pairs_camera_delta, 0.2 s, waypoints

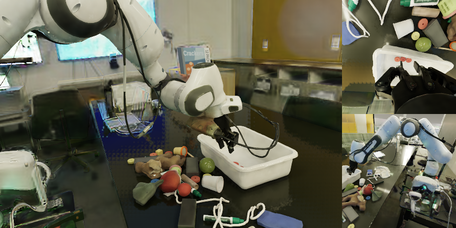R 212 128 861, 33 81 48, -57 -23 79, 43. Camera 528, -7 -95 -30

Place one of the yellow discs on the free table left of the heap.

position x=-46 y=+13 z=-15 rotation rx=-2.5 ry=-11.7 rz=-3.4 grip=-1
